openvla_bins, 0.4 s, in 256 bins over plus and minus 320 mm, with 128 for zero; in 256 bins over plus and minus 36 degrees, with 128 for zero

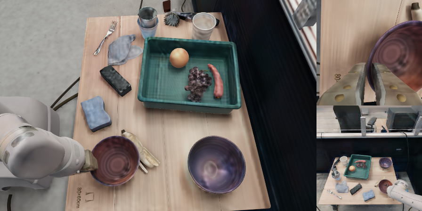R -192 169 656, 25 38 89, 94 -33 -12, 9. Camera 724, 0 -45 -89

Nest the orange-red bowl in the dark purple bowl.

128 125 121 128 128 128 0
